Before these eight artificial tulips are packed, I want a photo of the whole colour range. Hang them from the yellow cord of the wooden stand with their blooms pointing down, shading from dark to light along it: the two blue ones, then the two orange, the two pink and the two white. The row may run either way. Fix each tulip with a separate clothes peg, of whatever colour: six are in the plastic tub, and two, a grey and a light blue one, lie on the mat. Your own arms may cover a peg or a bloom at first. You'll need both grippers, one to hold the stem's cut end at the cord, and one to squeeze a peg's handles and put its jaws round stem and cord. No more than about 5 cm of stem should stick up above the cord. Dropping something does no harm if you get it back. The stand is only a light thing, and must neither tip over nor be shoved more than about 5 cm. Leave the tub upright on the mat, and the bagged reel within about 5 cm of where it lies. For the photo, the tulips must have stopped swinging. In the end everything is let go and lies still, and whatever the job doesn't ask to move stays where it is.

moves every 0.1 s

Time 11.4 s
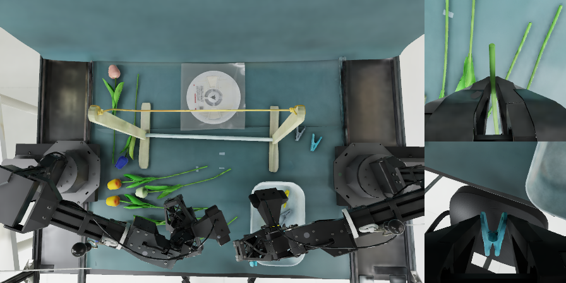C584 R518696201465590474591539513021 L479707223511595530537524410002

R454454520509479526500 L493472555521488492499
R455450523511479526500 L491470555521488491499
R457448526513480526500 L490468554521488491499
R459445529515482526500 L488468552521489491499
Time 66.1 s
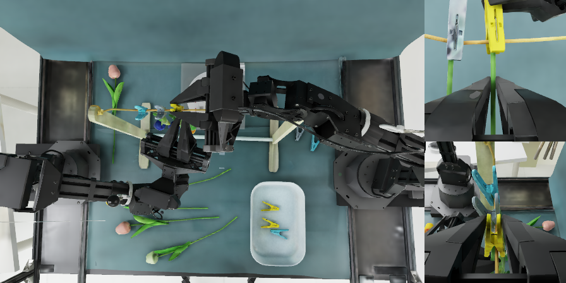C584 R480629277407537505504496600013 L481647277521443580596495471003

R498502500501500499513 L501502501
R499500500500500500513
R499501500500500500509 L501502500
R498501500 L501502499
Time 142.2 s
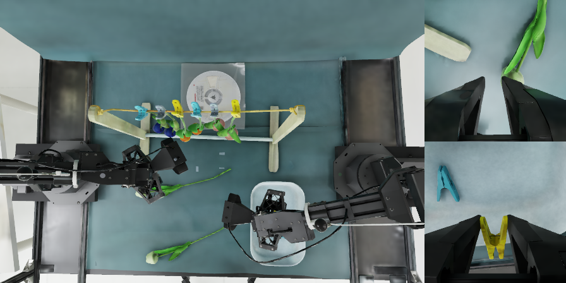C584 R540720217528596496517499598021 L451711247499600499547500412014

R498496501
R498496501
R498496501
R499497500
hold
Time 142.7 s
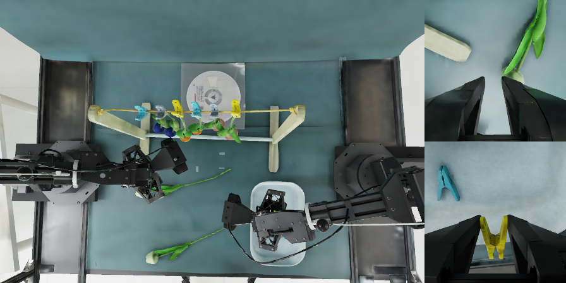C584 R539719217527596496518499598021 L451711247499600499547500412014

hold
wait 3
R493493503497500504500 L504500499
R485484505494500507500 L509499498
R475468509492499514500 L515497492500502500500
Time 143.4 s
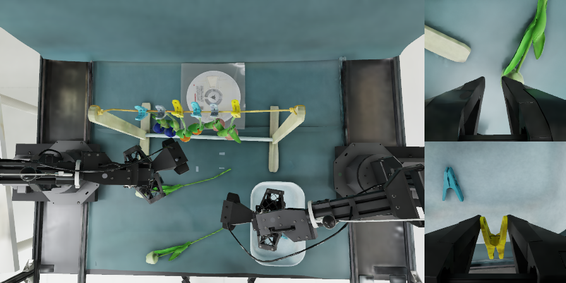C584 R537715218522597493517504599021 L452712246498600499547501412014

R468456513490498519500 L522493487501503499500
R467446514491497524500 L524491484501503499506
R468441514492496525500 L524490484501502498506
R472438513494496526500 L526492489
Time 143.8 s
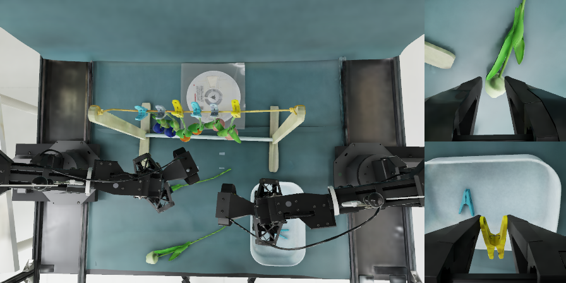C584 R526696223495599484509517598021 L459710241498600500544501410019

R473437513495496526500 L528494493500500499500
R475436514496496526500 L531496498499500500500
R477435515496496526500 L533497501499499500500
R479435516497497525500 L534499504
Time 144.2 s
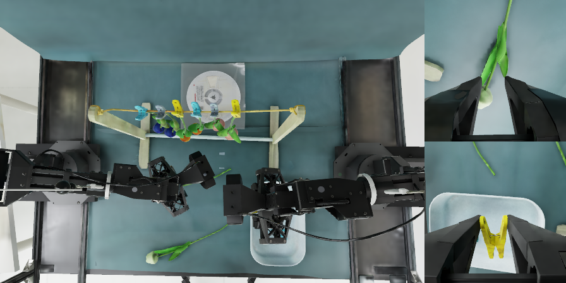C584 R518674228466592479498522598021 L468710239496600500544502410019

R480435518497498525500 L535499506499499499500
R483434519498498526500 L535500506
R484434520499498526500 L534500505
R488434522499499526500 L534501503501501499500
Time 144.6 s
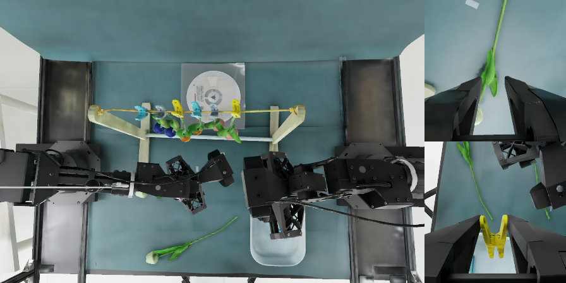C584 R514651234441577476488521597021 L478712240495600499545502410019

R490435524499500526500 L534502502
R495436528499502525500 L534504502502502499500
R498438531498503525500 L533505502502503498500
R503444539499505523500 L533506505502502497500
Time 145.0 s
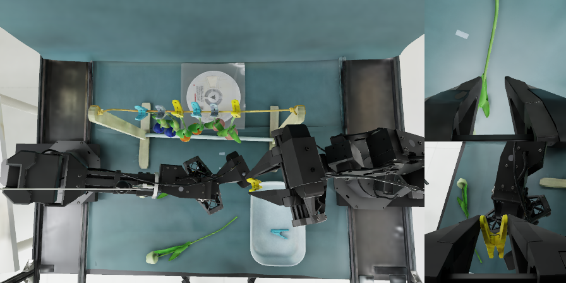C584 R514628244420556477484516597021 L489716240494600501543504410019

R505450546500508522500 L532508506501502497500
R509464554501511517500 L528509510500500497500
R512476560502513514500 L526510513499498496500
R514483556504512511500 L521511517499496496500
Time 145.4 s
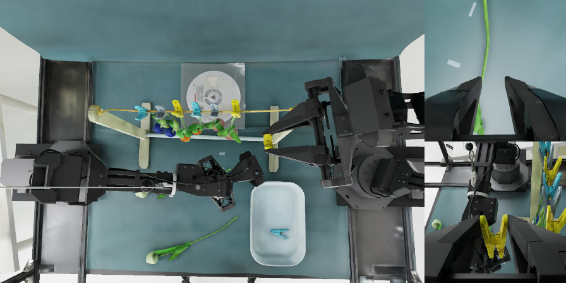C584 R520614262408537490493509599021 L497723241495600501543504410019

R514490551504512508500 L517511517498495496500
R512492537504509506500 L513510513498496496500
R510491528504507506500 L510510509499498497500
R505494518502504504500 L508505506500499497500
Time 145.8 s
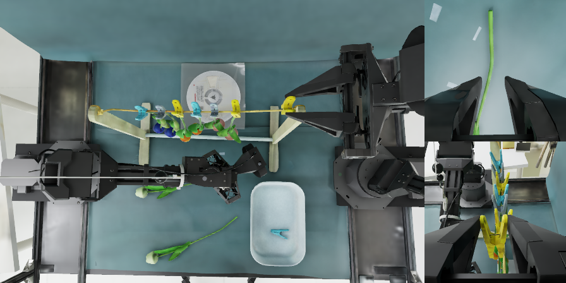C584 R527607273404529503503500600021 L500729245496600500546502411019

R500498513501503503500 L505502504
R496503510 L504497504
R494506507 L502495504
R492509508 L502495504
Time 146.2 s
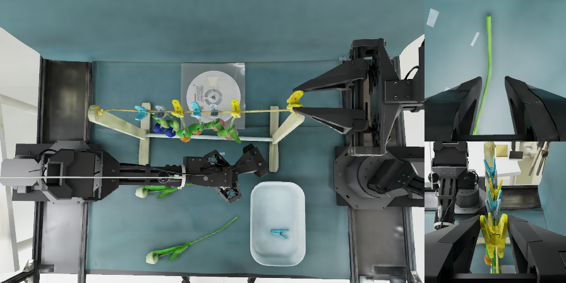C584 R528605273403526505505498600021 L500730245497600500546501411019

R492510508497500498500 L502494504
R492510508497500498500 L502495504
R492510508498500498500 L502495504
R493508506 L502495503
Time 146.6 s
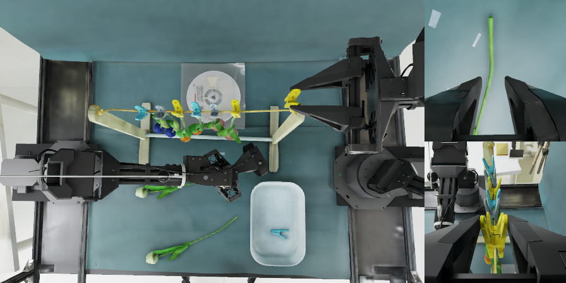C584 R527606275404527505505499600021 L500730245497600500547501412019

R495506505 L502495502
R497504502 L502495500
R499501501 L501495500
L501495500
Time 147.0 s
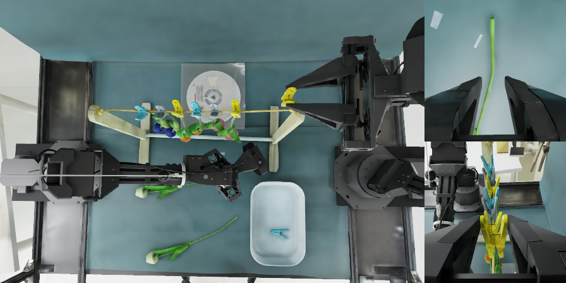C584 R526607275404527504505500600021 L500730246497600500547501412019

L501495500
L501497500
hold
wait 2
L500499500503500493500
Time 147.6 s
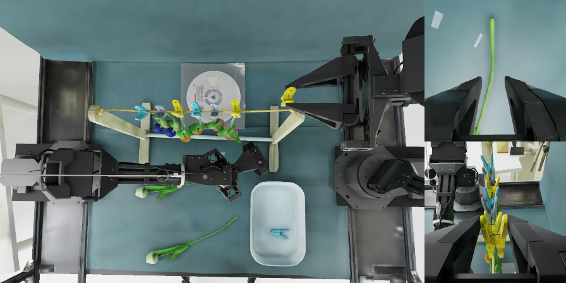C584 R526607275404527504505500600021 L501729246499600500547501412019

L500499500507500487500
L498507500514500475500
L496518497519500467500
L497525493517502470500
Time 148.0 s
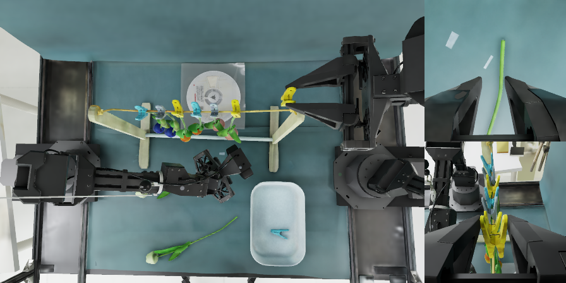C584 R526607275404527504505500600021 L501731248529594518551500414019

L497530492513505478500
L495531496508504489500
L495528497505504495500
L495527498503503500500
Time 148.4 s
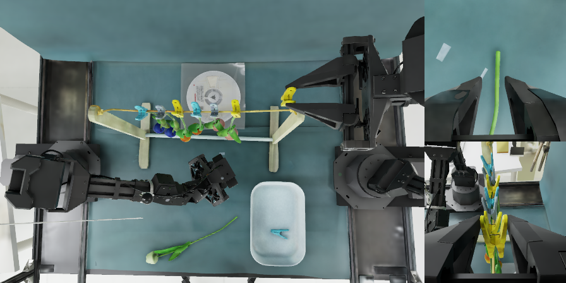C584 R526607275404527504505500600021 L502737248547585525550499413019

L493528497502502503500
L493526496501502504500
L493523496501501503500
L492522496500501503500
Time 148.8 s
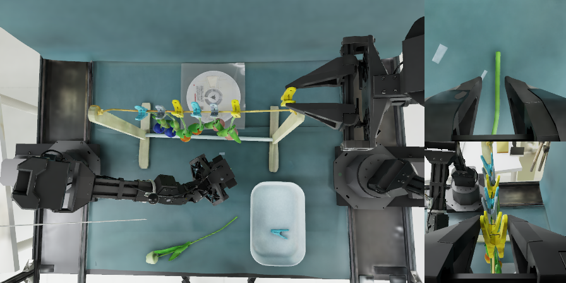C584 R526607275404527504505500600021 L502740248548584526549499413019

L492521496500501504500
L492519497500501504500
L492517497500500504500
L492516497501500504500
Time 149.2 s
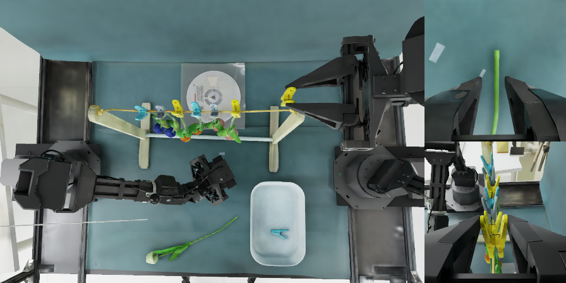C584 R526607275404527504505500600021 L502740248548584526548499412019

L492516497500500504500
L493516497500501504500
L494512498
L496507498
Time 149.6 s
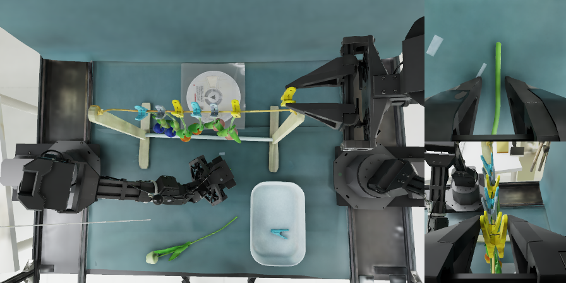C584 R526607275404527504505500600021 L501743247546585526548500412019

L497505498
L497504498
L497504499
L497504499
L497504499
L497504498
L497504499
L497504499
L497504499
L497504499
L497502499
L497500499
L498500499500500501480
L498500499500499501480
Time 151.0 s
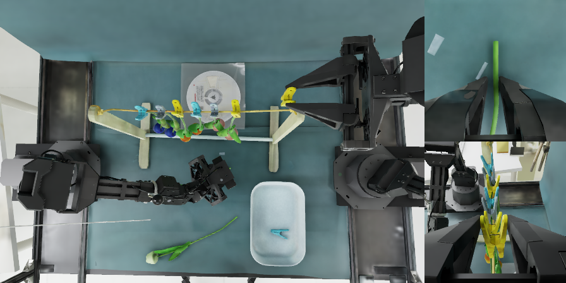C584 R526607275404527504505500600021 L500743248545585526548501412006

L498500499500500500491
hold
L500500498
L499501498
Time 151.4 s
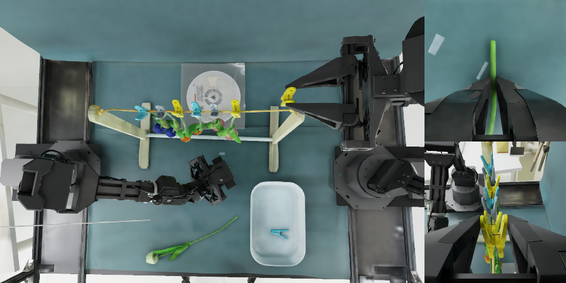C584 R526607275404527504505500600021 L500743248545585526548501412003

L495494496
L492488494
L486473490
L483459489
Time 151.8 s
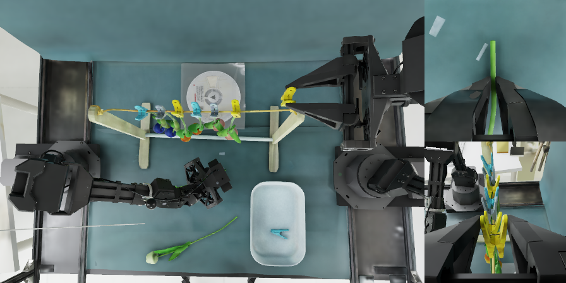C584 R526607275404527504505500600021 L496740245543586526548502412003

L483450490
L483452490
L490468495
L497482498
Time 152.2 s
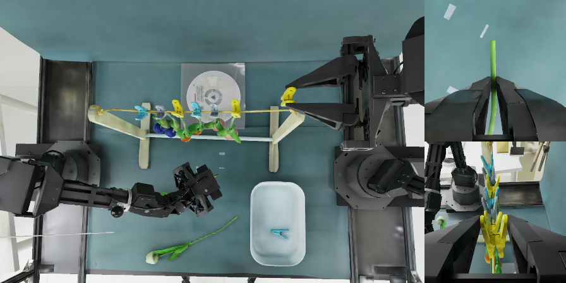C584 R526607275404527504505500600021 L490729241544586525548501412003

L501490502
L503491503
L503491502
L503490502
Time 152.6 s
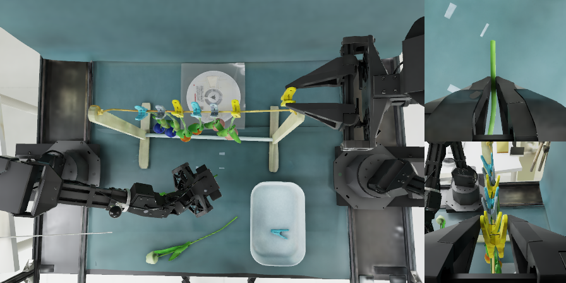C584 R526607275404527504505500600021 L490728241544586525548501412003

L503492502
L502495502
L502497502
L502498501
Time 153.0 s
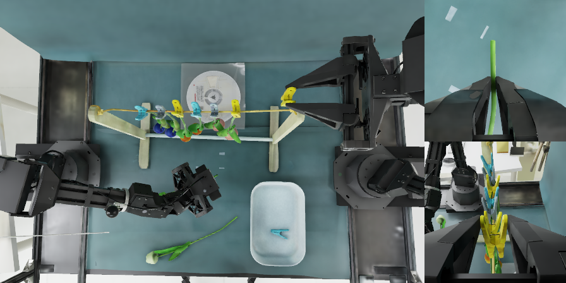C584 R526607275404527504505500600021 L490727242545586525548501412003

L502499501
L502499501
L502499500
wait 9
R500492501 L502490501501499500498
R500483500 L505479501503498499498
R500477499500500497500 L515460503509496495498
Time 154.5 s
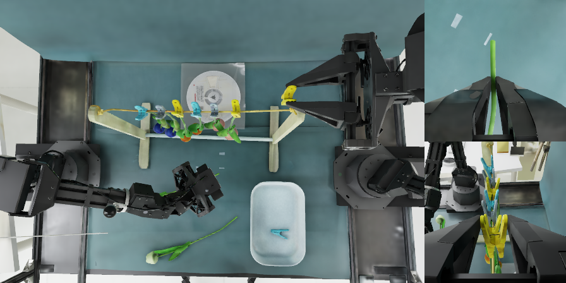C584 R526605276404528504505500600021 L492723243545584529550504413003

R501476499500499495500 L524444504513494491498
R501482498501499494500 L530434503518491487498
R501487497501499493500 L533429502521490485498
R501492497501499493500 L534431503524488482498
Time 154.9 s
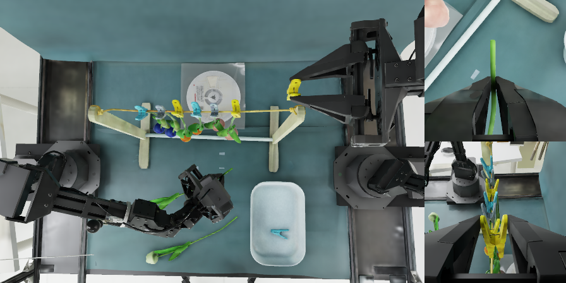C584 R526600276407536504504500600021 L503701246552568551561512422003

R501495497501499492500 L533436505526487481498
R501497497501499493500 L531438505526486479498
R500499496501499493500 L529440505526486477498
R499502497500499494500 L526443504526487476498
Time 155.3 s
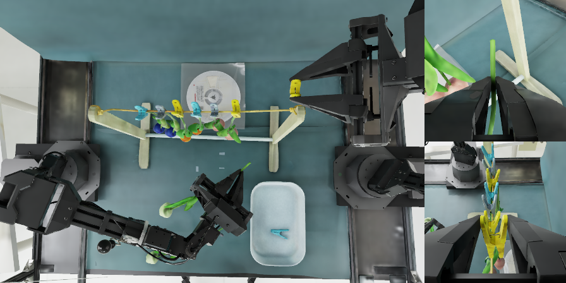C584 R526600276411544503503499600021 L514679249554534577577515438003

R498504497500499494500 L522445504525487475498
R497505497501499494500 L518447505525488474498
R495507496501499494500 L516448506525489474498
R493509496500499494489 L511451511525489473498
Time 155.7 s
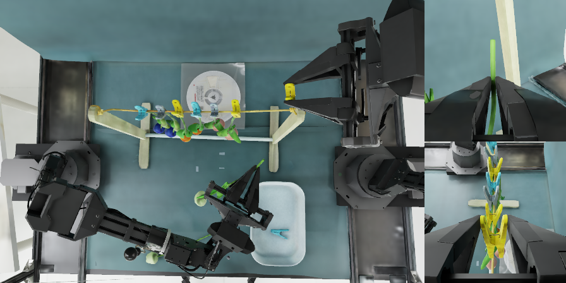C584 R524603275414552502501498600019 L521662250547494588588504453003

R491512496500499494489 L507453516524489472498
R487515497500499495493 L502456523524490473498
R484518496500499495500 L498458526524491474498
R477525497500500495500 L493466534521493478498
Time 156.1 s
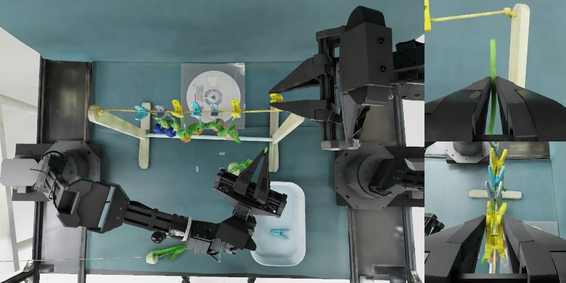C584 R519608275418557501500498600013 L522647259529457586591486462003

R472532497500500496500 L489473539518494482498
R475528498 L489484537511497489498
R482521499 L490493533506498495498
R491510499 L492498521
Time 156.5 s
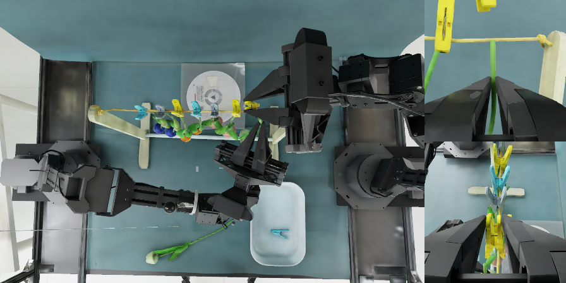C584 R511617274420560501500498600013 L520644272519444581591479464003

R497504498 L492493513
R500501498 L493490504
L495491501
R501499498 L494491501
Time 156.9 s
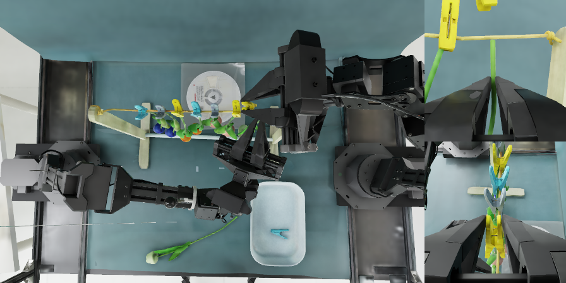C584 R510618274420560501500498600013 L520644274519444580591479464003

L495491501
R501499498 L495491501
R501499498 L495490501
R501498499 L496493501
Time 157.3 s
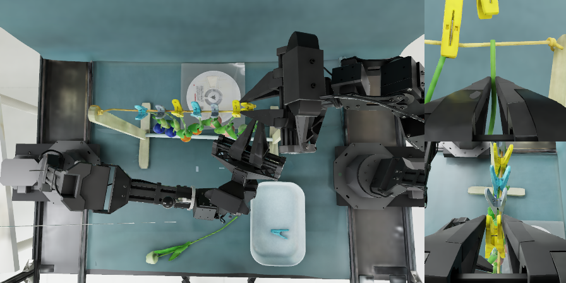C584 R510619274420560501500498600013 L519643274519443580591479463003

R502498499 L498497500
R502498499 L499498500
R502498499
hold
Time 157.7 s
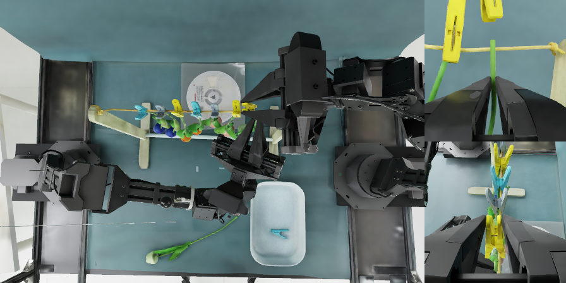C584 R510618274420560501500498600013 L519642274519443580590478463003

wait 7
R499501501 L499502500
R498502501 L500503499
R498503501 L500502499
R497504502 L500502500
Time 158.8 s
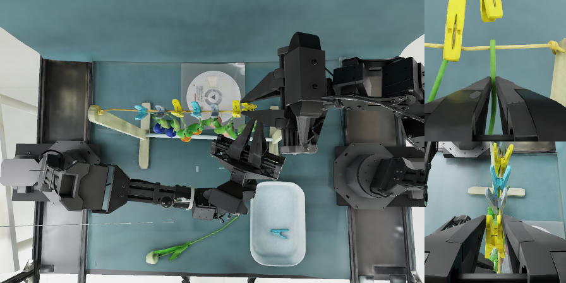C584 R510619274420560501500498600013 L519642274519443580590478463003

R500508502500501500500
R503512501
R504510501500502500500 L500502499
R504508502
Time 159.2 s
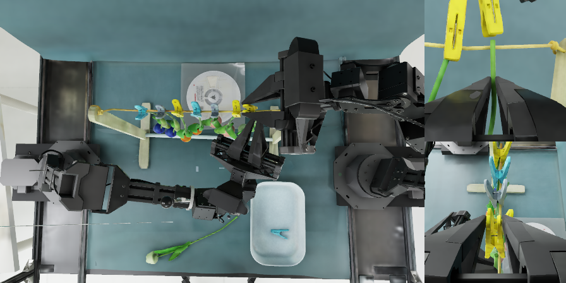C584 R511622274420560502501498600013 L518642274519443580590478463003

R502507502501502500500
R502507503
R502507502500502500500
R503508502
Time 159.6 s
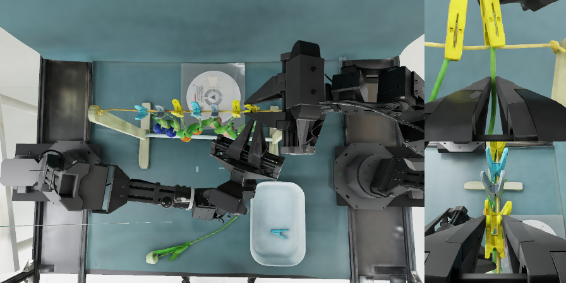C584 R512625275420560504503498600013 L518642274519443580590478463003

R502507501
R502505502501502501500
R501503502
R500502502
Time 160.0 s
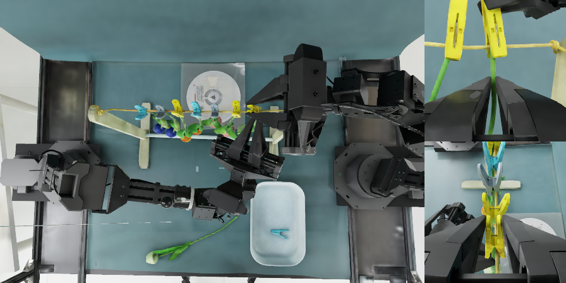C584 R513626275420560506505497600013 L518643274519443580590478463003

hold
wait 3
R497501500
R497502500500499499500
R497502500
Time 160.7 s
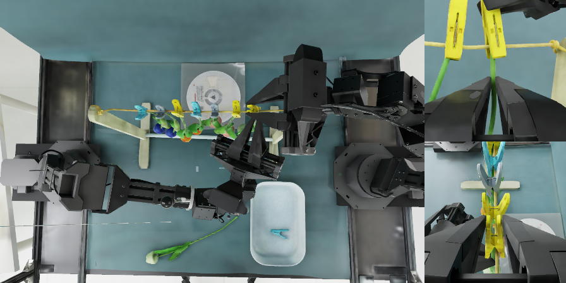C584 R513627275420559506505497600013 L518643274519443580591478463003

R497502500
R497501500499499500513
R497501500499499500513
R498500500500500500508
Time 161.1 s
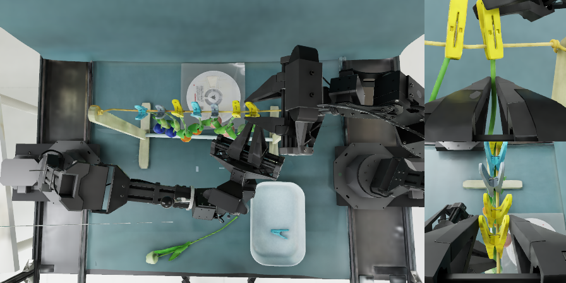C584 R512627275420560505504498600024 L518643274519443580591478464003

hold
R500498501
hold
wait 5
R500499500500500500510 L501500500500500500514
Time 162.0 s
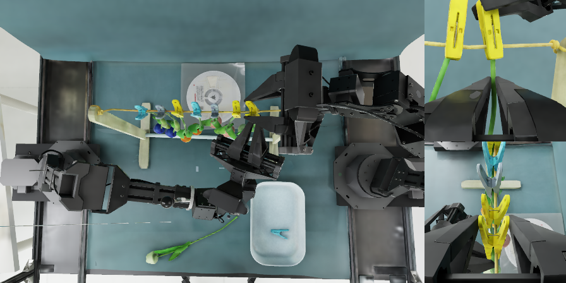C584 R512627275420560505504497600026 L518643274519443580590478463004

R500499500500500500510 L501501500500500501513
R500500499499500500506 L501501500500500500509
hold
hold
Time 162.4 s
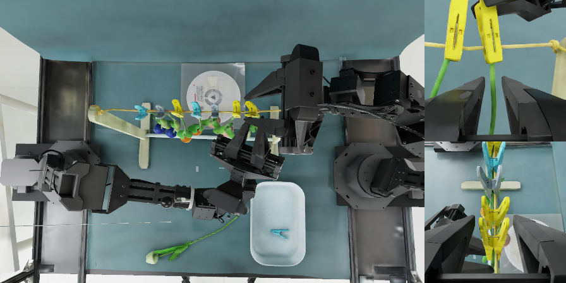C584 R512627275420560505505497600033 L518643274519443580590478463014

hold
R503491499 L498500490
R506480498 L496500479
R509476486506493499500 L496509464495501505500
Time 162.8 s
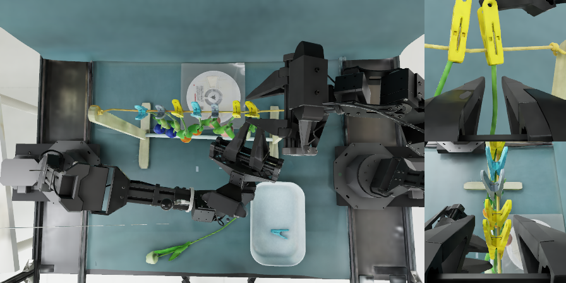C584 R513623274420560504503497600033 L517643272518444581591478464014

R510479476511486498500 L497518453490502509500
R509492463517478497505 L500529459486504514506
R508504456519474497505 L501533471483504516506
R510511451520472498500 L502538485483503518500
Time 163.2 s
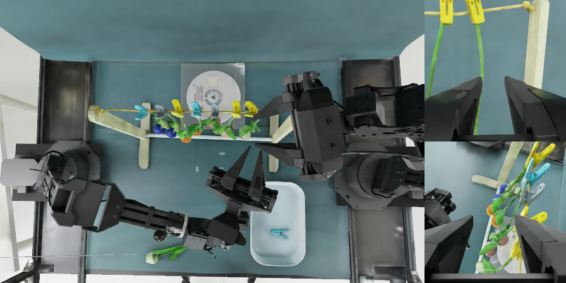C584 R515620262422562496477478595036 L518654258530461587592487463019

R511517451519471497500 L502540490483502518500
R511523451518470496500 L501542490484503518500
R512528451517470495500 L500542487485503517500
R513530451516470496500 L499542486486504517500
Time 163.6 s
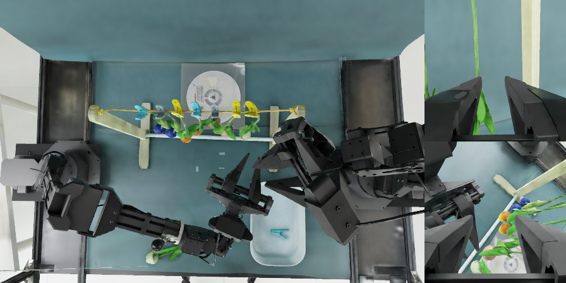C584 R518627244428567482444460572036 L519670256537485592593501462019

R514533451516469496500 L498542487486503517500
R514537453516469495500 L496541487485503517500
R514540455515469495500 L496541485485503517500
R515543457515469495500 L495539484485504516500
